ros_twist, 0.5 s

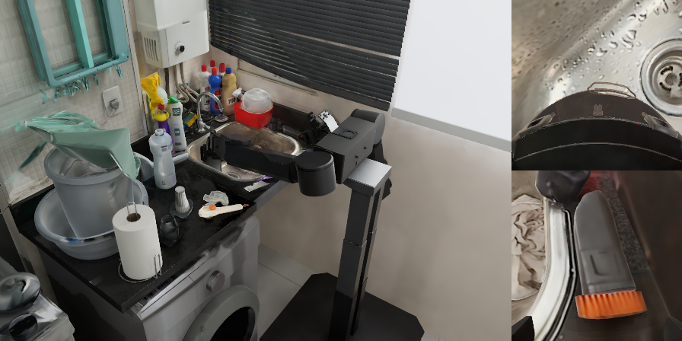R 370 -381 23, 86 -26 -44, -22 -97 13, 70. L 676 -50 -67, 41 -25 -88, -68 -72 -11, 75. Camera -546 1276 1097, 49 -67 -56, -81 -59 0

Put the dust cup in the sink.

right_twist: {linear: {x: 0.000, y: 0.001, z: 0.000}, angular: {x: 0.00, y: -0.01, z: 0.00}}
right_gripper: {position: 0.070}
left_twist: {linear: {x: 0.000, y: -0.002, z: -0.002}, angular: {x: -0.03, y: 0.01, z: 0.01}}
left_gripper: {position: 0.100}
